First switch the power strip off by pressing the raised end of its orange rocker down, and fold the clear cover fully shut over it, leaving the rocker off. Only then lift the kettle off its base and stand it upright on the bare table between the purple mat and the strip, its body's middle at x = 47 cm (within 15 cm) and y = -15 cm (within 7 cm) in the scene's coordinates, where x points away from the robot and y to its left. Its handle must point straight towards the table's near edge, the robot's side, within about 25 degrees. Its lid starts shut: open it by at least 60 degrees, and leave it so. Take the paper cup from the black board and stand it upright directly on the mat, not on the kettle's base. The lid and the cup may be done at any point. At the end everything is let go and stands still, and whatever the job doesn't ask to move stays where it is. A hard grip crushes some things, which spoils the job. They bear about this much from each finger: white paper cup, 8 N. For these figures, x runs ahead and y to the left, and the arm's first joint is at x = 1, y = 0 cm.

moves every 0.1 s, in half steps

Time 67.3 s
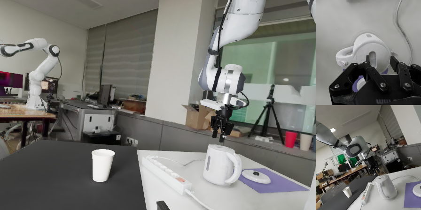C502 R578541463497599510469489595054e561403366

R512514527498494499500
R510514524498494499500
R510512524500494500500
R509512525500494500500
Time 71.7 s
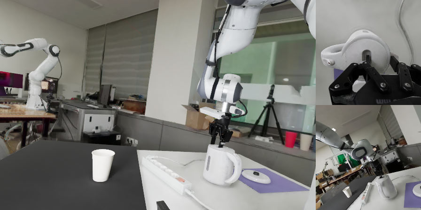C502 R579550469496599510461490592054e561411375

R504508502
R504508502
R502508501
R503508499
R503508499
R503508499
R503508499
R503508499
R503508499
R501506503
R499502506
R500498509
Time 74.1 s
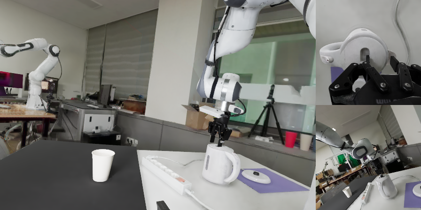C502 R579549472496599511461489591054e561412375

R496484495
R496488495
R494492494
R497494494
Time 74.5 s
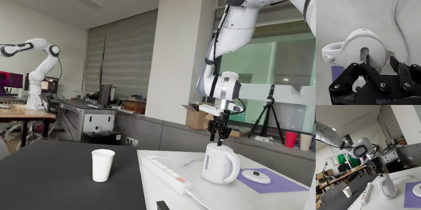C502 R579547473497599510461490592054e560412375

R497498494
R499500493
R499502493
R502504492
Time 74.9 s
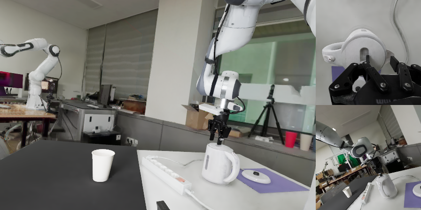C502 R579546472496599510461489592054e560411374

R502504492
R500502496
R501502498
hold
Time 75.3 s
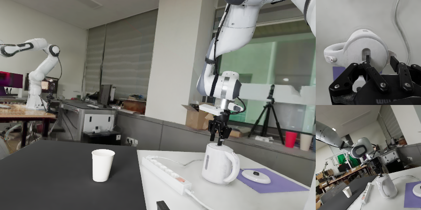C502 R579547471496599509462490592054e560411374

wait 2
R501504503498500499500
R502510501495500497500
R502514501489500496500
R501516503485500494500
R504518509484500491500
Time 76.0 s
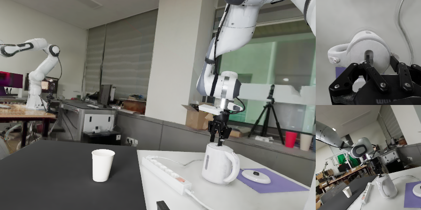C502 R578547469497600505461495592054e560411374

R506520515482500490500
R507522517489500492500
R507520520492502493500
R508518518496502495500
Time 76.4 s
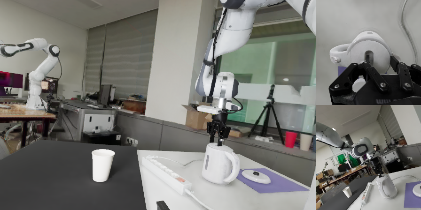C502 R578548469499600500461500592054e559413376

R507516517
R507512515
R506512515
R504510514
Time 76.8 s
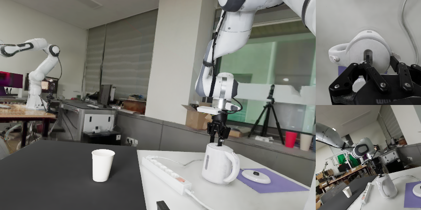C502 R579549471500600499461501592054e559415377

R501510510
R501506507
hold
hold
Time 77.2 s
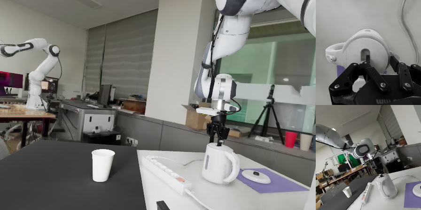C502 R579550472501600498461502592054e558416378

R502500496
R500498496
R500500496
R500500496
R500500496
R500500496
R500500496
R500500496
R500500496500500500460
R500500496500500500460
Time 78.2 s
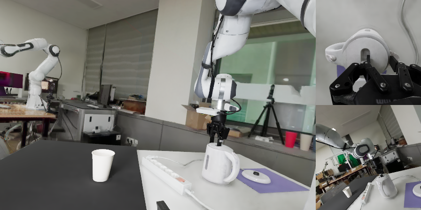C502 R579549472501600499461502592047e558416378

R501500494500500500460
R499504493500500500460
R499504493500500500460
R499504493500500500460
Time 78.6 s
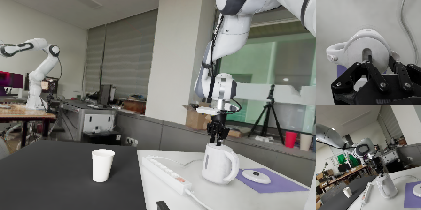C502 R579549472501600499461502592043e558416378

R499504493
R498504495
R500504496
R500504496
R500504496
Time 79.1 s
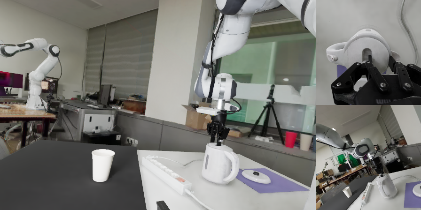C502 R579549472501600499461501592043e558416377

R500504496
R500504496
R500504496
R499504497
R499504497
R499504497
R499504497
R499504497
R499504497
R499504497
R499504497
R499504497
R499502497500498500490
R499500497504498502490
R499498497507498504490
R499494497511498506490
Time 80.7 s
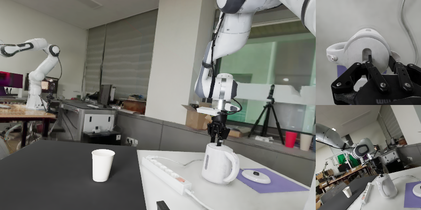C502 R579549471501600500462500592043e558415377

R498490499512498507490
R496488503516498509490
R495486504518498510490
R496484507519498511490
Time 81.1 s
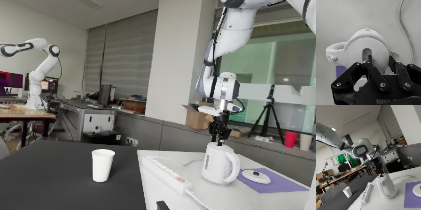C502 R580548471499600506462494592043e559412375

R496484507521498512490
R496484507521498512490
R497488505516498509490
R497492505511498506490
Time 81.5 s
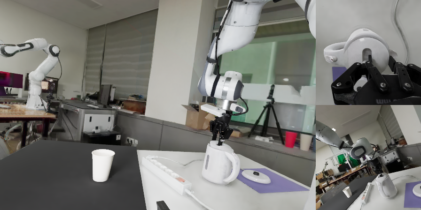C502 R580547470495599514462486591043e562409373

R496494507507498504490
R495496509505498503490
R496496511
R496496511
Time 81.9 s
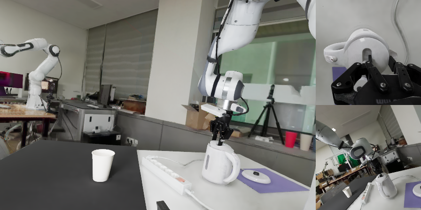C502 R580546470495599514462485591043e562409373

R496496511
R496496511
R496496511
R496496511
R496496511
R496496511
R496496511
R496496511504498505514
R495496513504498505513
R497496514504498505513
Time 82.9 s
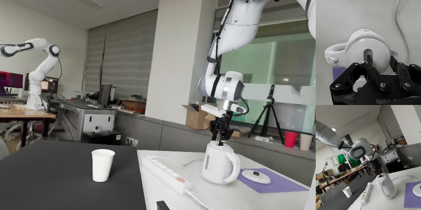C502 R579547469495599514462485591053e562409373

R498492517505498503506
R502488522
R505488521
R503488520
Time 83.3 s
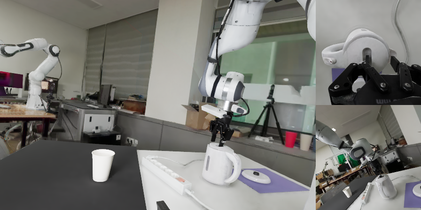C502 R579547469494599515462484591056e563409373

R499490518
R498492512
R496496507
hold
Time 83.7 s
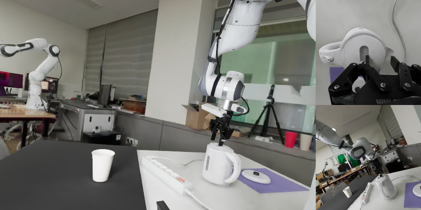C502 R580546471494598516461483591056e563409373

R496488503492500498500
R496478503487500495500
R498472504480500491500
R499468502474502488500
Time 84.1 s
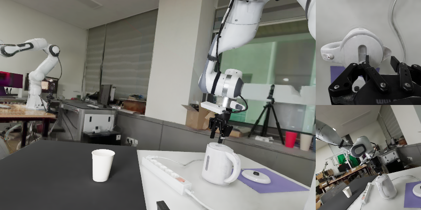C502 R578543472494599512460487591056e562409373

R502478501470504484500
R504490502467504482500
R508500507464504478500
R509508512461504476500
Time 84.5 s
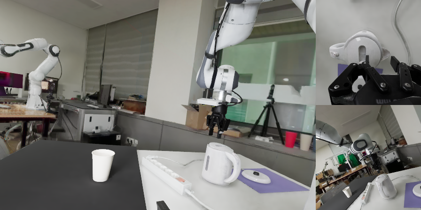C502 R577539472498600497459502591056e560411374

R514518508463504475533
R518526505468504476533
R523534496474504477530
R524534490479504480521
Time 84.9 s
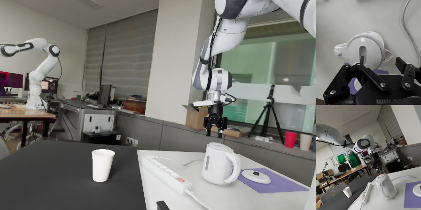C502 R576542472503598483460517590081e558418379

R526530487483504481512
R524524486486504483500
R524518486488504484500
R523516487490504485500
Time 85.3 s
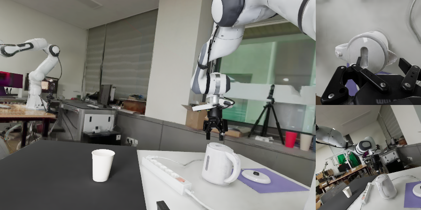C502 R577546471506597478460523589089e557422382

R522514485490502485500
R522514485489502487500
R520508488491504488500
R518504492493504487500
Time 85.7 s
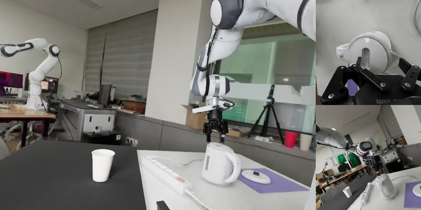C502 R578548469507597476460525588089e556424382

R519500494493504487500
R517498493495504488500
R517498493495504488500
R517498493495504488500
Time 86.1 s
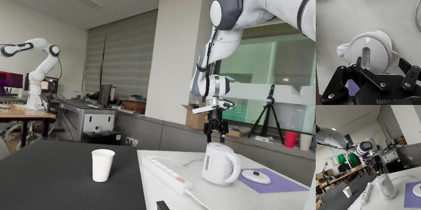C502 R579548469509596475461527588089e556424383

R514500496496502491500
R508500498497502494500
hold
hold
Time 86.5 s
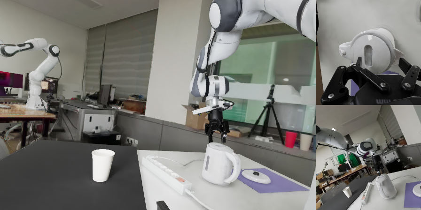C502 R580548469512596473463529588089e556425383

hold
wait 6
R500500491
R501500482498498499500
R503500474
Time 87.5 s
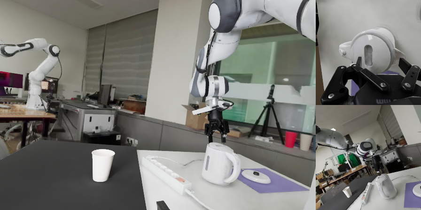C502 R581548469512595473463530588089e555426383

R503498465497496501500
R503496465
R503494470
R504492472
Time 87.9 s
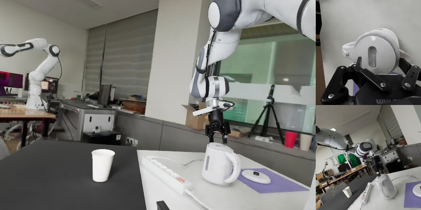C502 R581549466513595471464532587089e555425382

R504492472
R504494477
R502496480
R501490482
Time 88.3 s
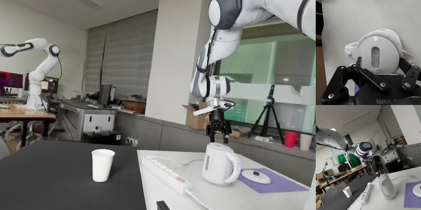C502 R582548464513595470464532587089e555424382

R500486484
R501478482
R501472482
R502464480
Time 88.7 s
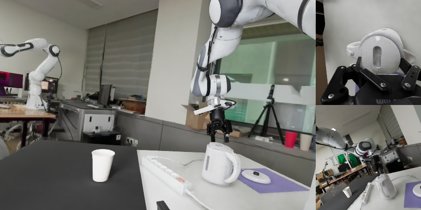C502 R582546464513595471464532587089e555422381

R503460479
R504452472
R507448467
R509444459
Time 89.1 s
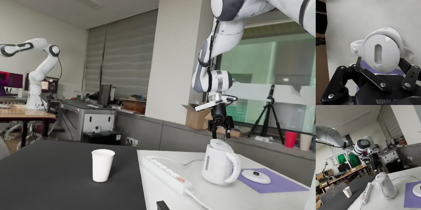C502 R583541463514595472464531588089e555418378

R509442450
R510444444
R511448438
R511458438
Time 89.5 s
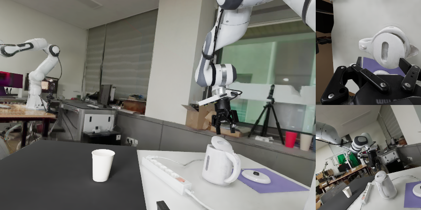C502 R586533458514595472464532588089e556412374

R507466442500496504500
R503474449500496504500
R500480459500496504500
R497486469502496505500
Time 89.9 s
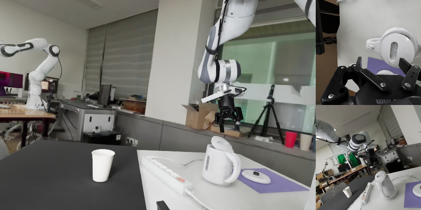C502 R588530453514594471464533587089e557408370

R497490471503496504500
R500490470503496504500
R500490470503496504500
R501490473504496505500
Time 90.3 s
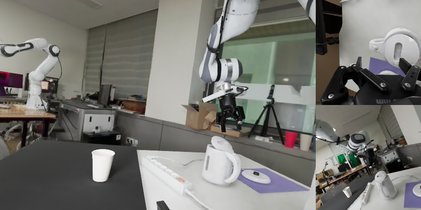C502 R588529450514594470464534587089e558406368

R498492478504496505500
R497494485504496505500
R495496488504496505500
R496496491505494503500
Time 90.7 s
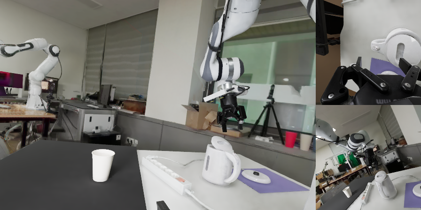C502 R589528449514594469464534587089e558405367

R496496491505494503500
R495496493505494503500
R496496491504496505500
R497496494
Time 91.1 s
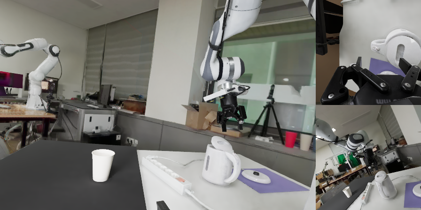C502 R588528448513595471462532587089e558404366

R500498496
hold
hold
R501502503
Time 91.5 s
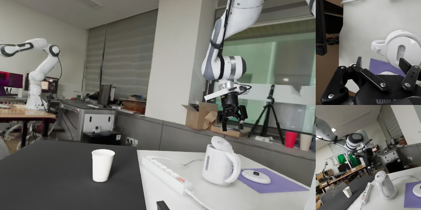C502 R588528448512595472462531587089e559403365

R500502504
R500502504
R500502504
R500502504
R500502504
R500502504
R492504523
R485506540
R473508565
R463512580
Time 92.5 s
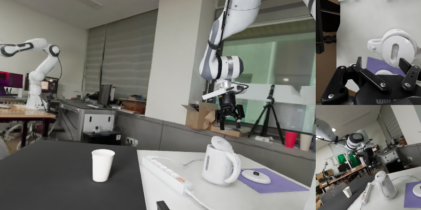C502 R586527453514596474460529587089e558405367

R469514570
R470520572496506500500
R470524575495506502500
R476520560495506502500
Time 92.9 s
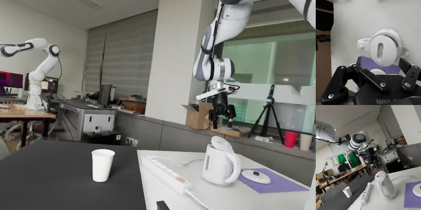C502 R582528463514596474459529586089e556411373

R483536543495506502500
R489550528495508502500
R491546516496508503500
R493546508496508503500
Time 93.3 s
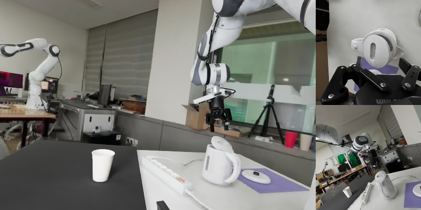C502 R580534466515595473460531586089e555417377

R495542504498508504500
R495540504498508504500
R497538505500506504500
R496530507501506503500
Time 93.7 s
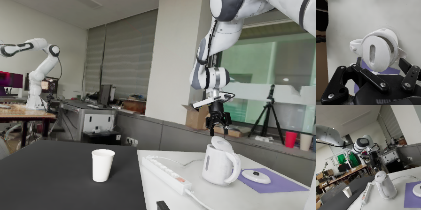C502 R581538466515595472460532586089e554419379

R496528507501506503500
R494526506500506504500
R495528504500506504500
R495530504500506504500
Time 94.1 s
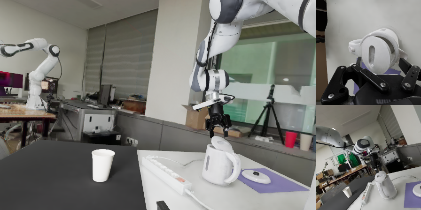C502 R581541465515595471460532586089e554421379

R497526505503506504500
R494522506503506504500
R494516506502506505500
R494512503500506504500
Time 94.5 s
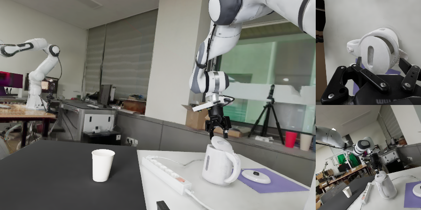C502 R581543466516595472460532586089e554421380

R494510503500506504500
R494510503500506504500
R496508503500506504500
R498506504
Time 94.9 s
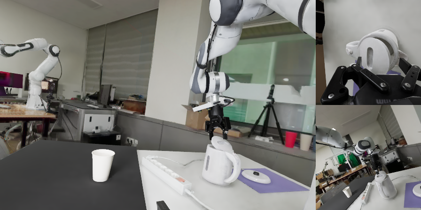C502 R580544466513595472461531587089e555422380

R500504504
hold
hold
hold
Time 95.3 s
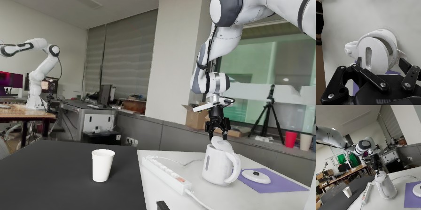C502 R580544466512595472462531587089e555422381

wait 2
R499498497
R499498497
R499498497
R499498497
R505498487
R510498478498498499500
R515498469
R518496462
R519488460
